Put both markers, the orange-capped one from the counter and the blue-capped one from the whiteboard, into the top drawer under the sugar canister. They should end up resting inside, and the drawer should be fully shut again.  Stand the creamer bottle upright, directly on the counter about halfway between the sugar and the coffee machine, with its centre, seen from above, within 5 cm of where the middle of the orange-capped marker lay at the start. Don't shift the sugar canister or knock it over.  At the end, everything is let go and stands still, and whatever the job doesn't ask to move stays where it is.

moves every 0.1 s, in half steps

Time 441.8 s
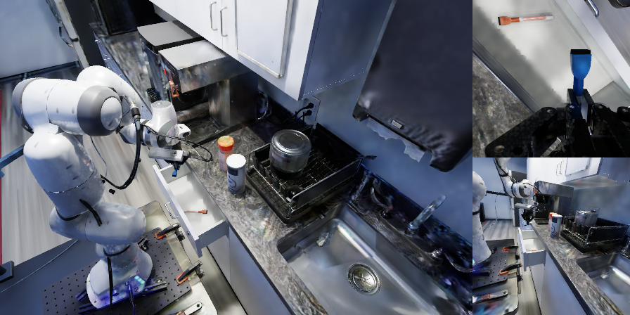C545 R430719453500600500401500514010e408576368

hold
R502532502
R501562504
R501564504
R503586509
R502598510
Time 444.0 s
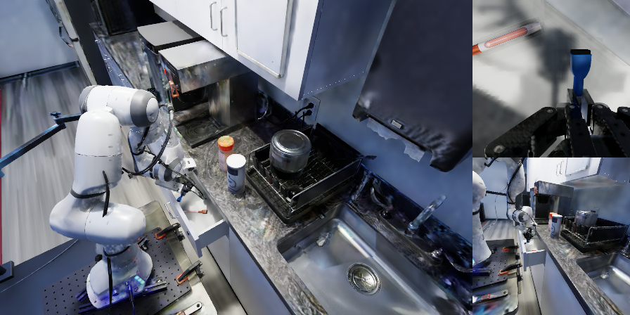C545 R430768451501600499408501539010e415602407

R503556519
R501544518
R501532516
R500524514
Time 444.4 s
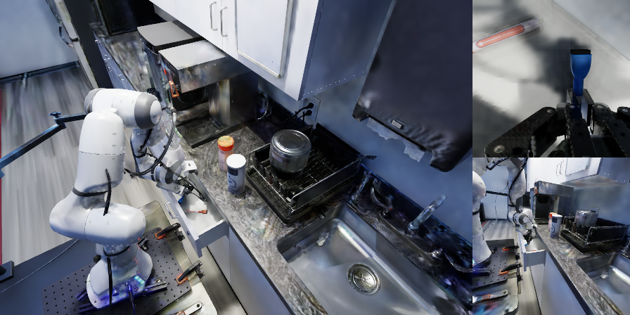C545 R430772452501600499408502539010e415606410

R500520514504498503514
R500518512504498503514
R500480512504514503514
R498442510504528503506
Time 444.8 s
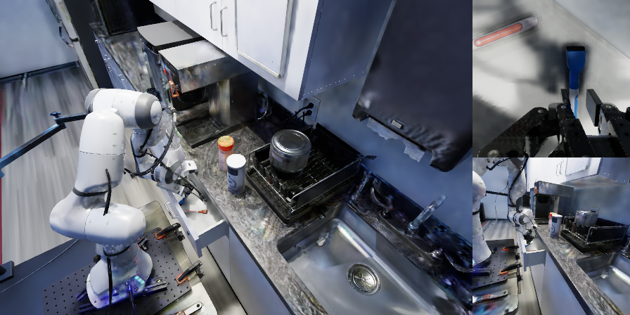C545 R431771453501600499409501542024e415605409

R499404508502540500500
R494374501500546502500
R487346490498536502500
R485332481498526502500
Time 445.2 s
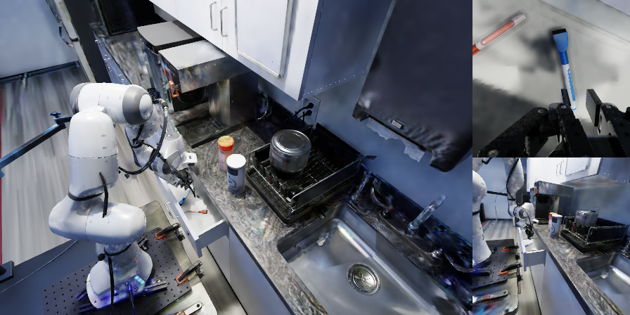C545 R431757456501600501419500559024e411596401

R478332472498516498500
R473340463501512496500
R456378447502510484500
R440414432504508474500
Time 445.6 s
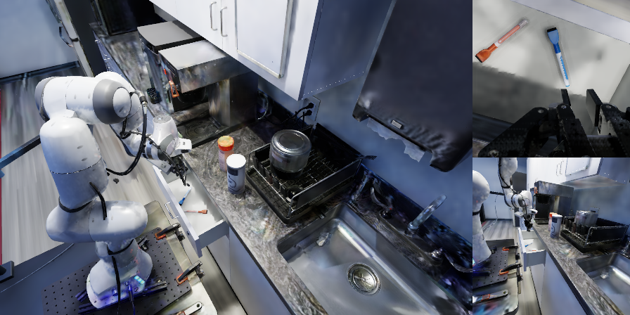C545 R429735455506600502423503564024e405582384

R424456419504508464500
R412482413506508460500
R428494430505508466500
R434502433508508461500
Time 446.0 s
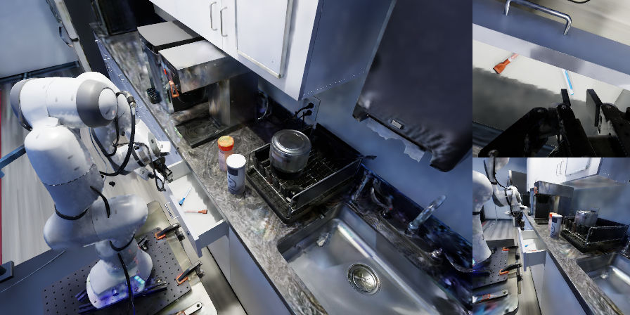C545 R418732445523597504427515566024e402578374

R437506436509508455500
R457504453508506465500
R467526463510506461500
R480548471509506457500
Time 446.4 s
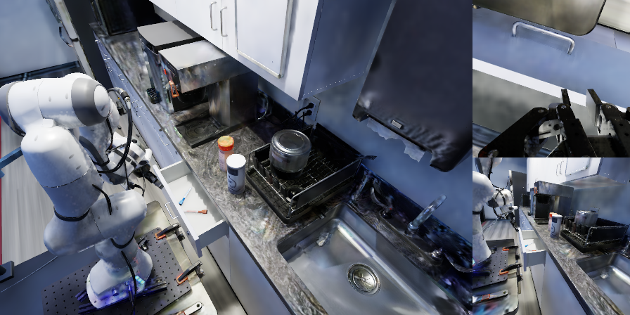C545 R410734438541591506433526570024e396578374

R495574477509506453500
R502596486508504451500
R508590501506502459500
R521578520505500466500e412578596
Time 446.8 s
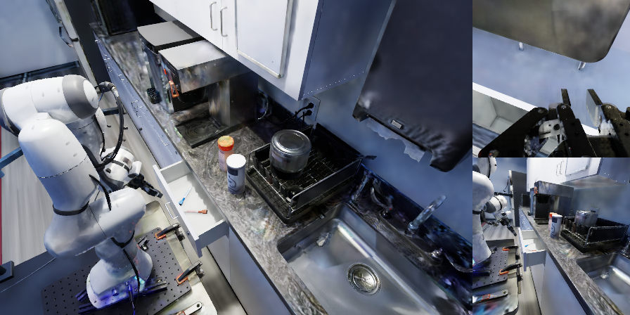C545 R409744433559581506443536574024e384584384

R533562534504498472500e437572581
R542540541503498478500
R546526542503498482500
R558518545502498486500
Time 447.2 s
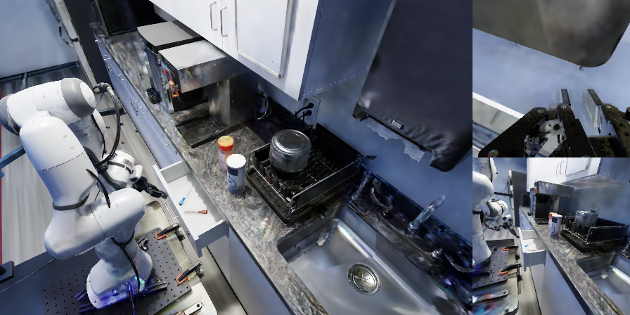C545 R414750436567574507447540575024e377592392

R569514551502498486500
R588510560502498486500
R605508569502498486500
R593508563502498488500
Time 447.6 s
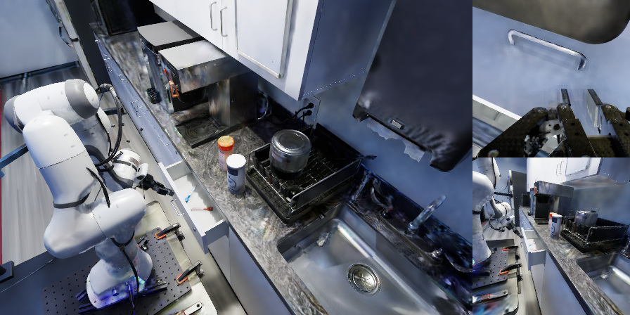C545 R422750442570571507450541576024e378595396

R595508563499496492500
R595508563499496496500
R586510558498494498500
R584510556496494499500
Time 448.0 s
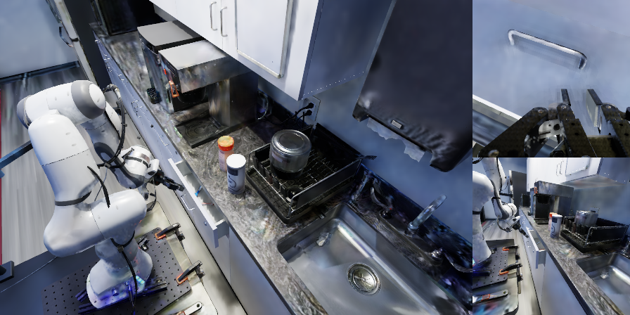C545 R433750449571570508452541577024e380598400

R577510552496494499500e533524535
R570510547496494499500
R560510542496494499500
R551510536496492499500
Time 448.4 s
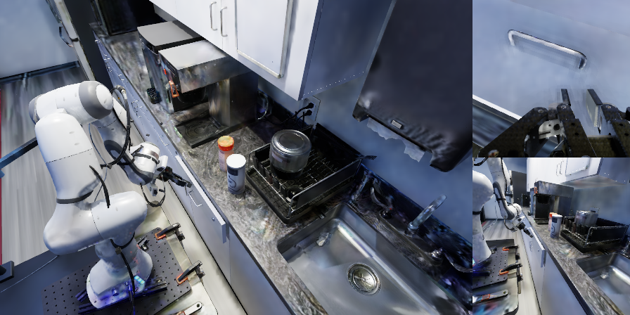C545 R441750454572569507452541577024e384599403

R538510528496492499500
R533510523496492499500
R529510523496492499500
R531510523496492499500
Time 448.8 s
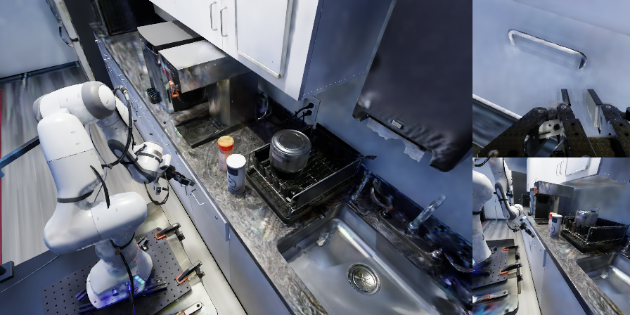C545 R444750456572569507452542577024e385600404

R533510523496494499500
R534510526496494501500
R533510523496494501500
R529510521496494501500
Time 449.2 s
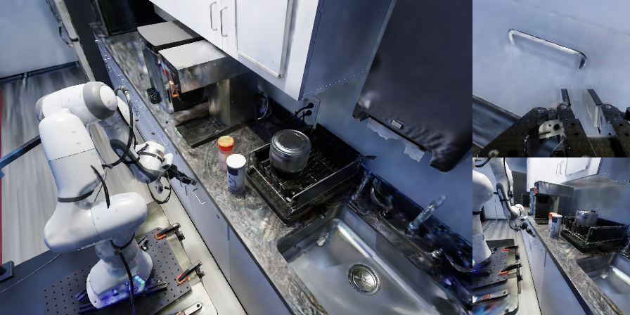C545 R446750457572569507452542577024e386601405

R524510518496492501500
R520510515496492499500
R516510513498492500500
R514510512498492500500
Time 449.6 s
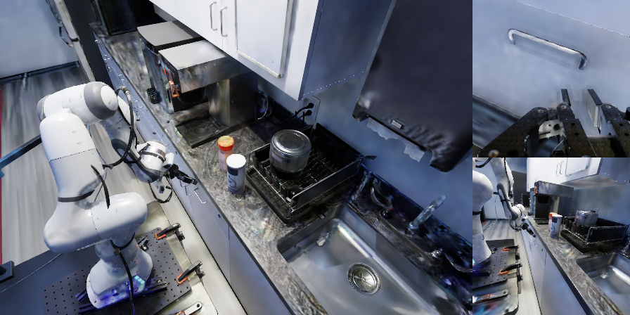C545 R447750458572569508451542576024e386601406

R514510512
R513508510
R511504508
R511500508
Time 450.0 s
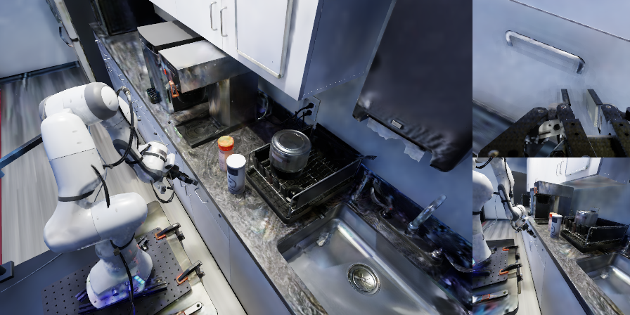C545 R447752458571570509449543575024e386602406

R511498508
R511496508
R511496508
R511496508
R511496508
R511496508
R511496508
R511496508
R484472487
R457448465
R446410457500502498514
R438374446500502498514
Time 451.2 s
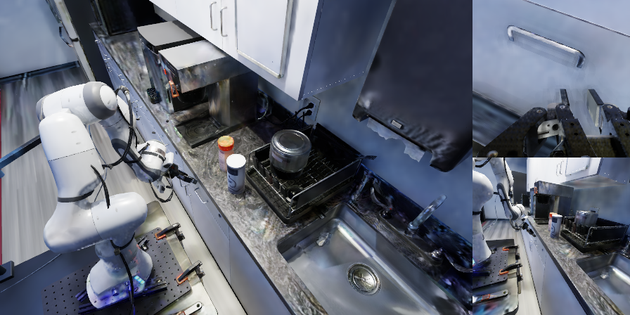C545 R446748459572568510449543575031e386599403

R439346438500502502528
R447378435497504504519
R462366435497504504517
R462366431495504505526
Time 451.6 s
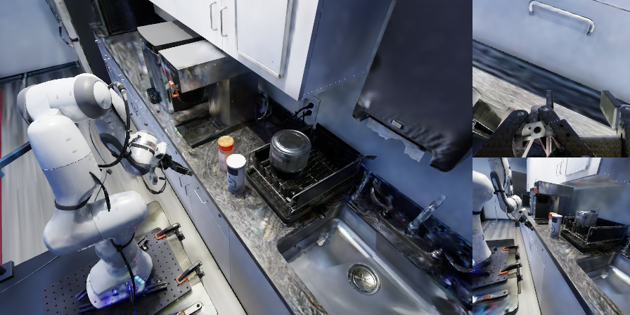C545 R443730458573567511450542576054e391587389

R460356429493504505517
R453348426495502507533
R449346423495502507524
R453392426495500509515
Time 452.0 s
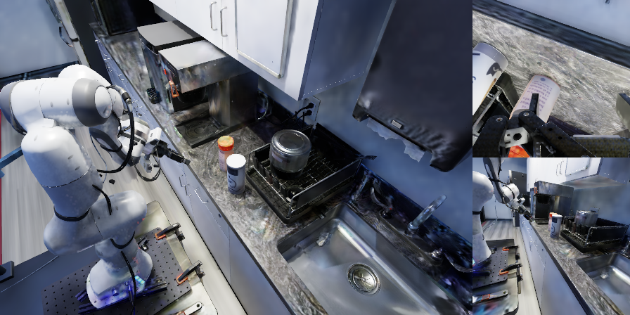C545 R443708456574566511451542576084e400577372

R454440430493500509506
R458482435493500509500
R461504441491500507500
R464512448491502505500
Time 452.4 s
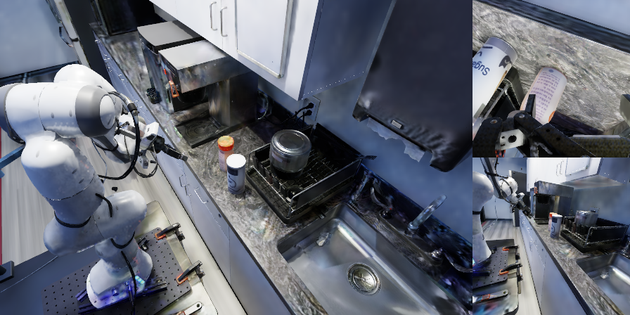C545 R441702453573568511450541576087e405574362

R465510452491502505500
R470506461493500503500
R478500474
R490496486
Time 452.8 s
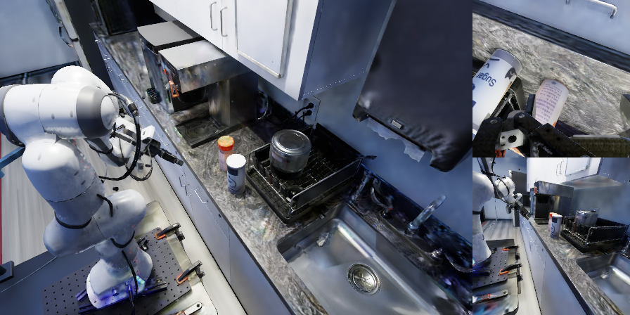C545 R437704448572569508450543575087e406574360

R499496496
R502496502
R503500505
R503502505
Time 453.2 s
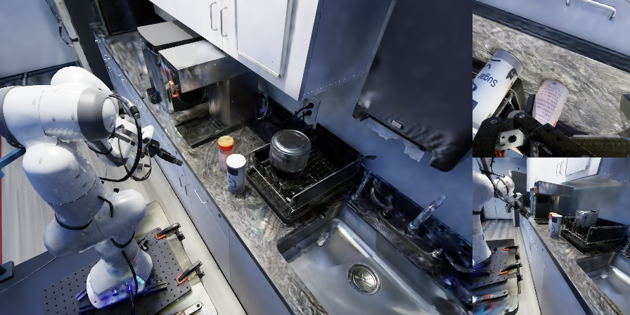C545 R437703447571569509449543575087e407574358

R504502503
R504502503
R504502503
R504502503
R504502503
R504502503
R503502505
R503502505
R501502504
R501500506
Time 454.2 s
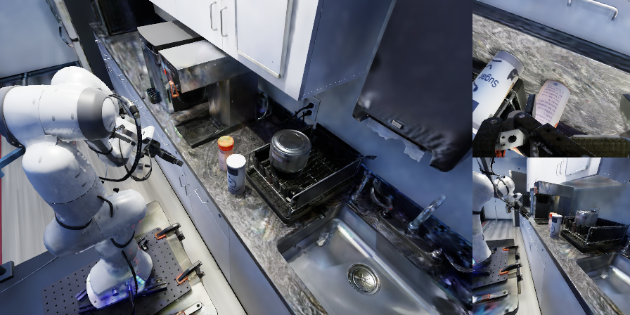C545 R437703447572569508450543575087e407574359

R499500506
R499500506
hold
hold
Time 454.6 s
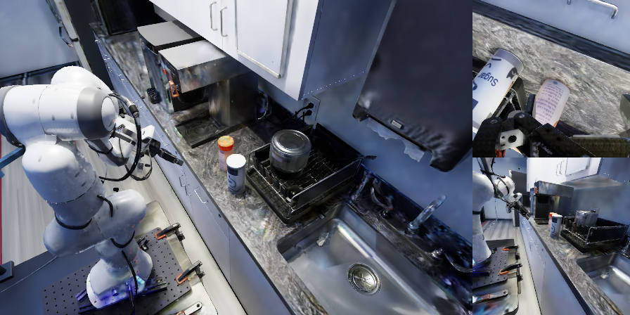C545 R437703448572569508450543575087e406574359

hold
hold
hold
hold
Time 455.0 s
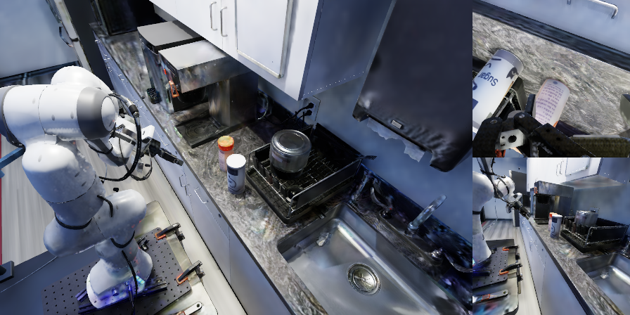C545 R437703448572569508450543575087e406574359

done
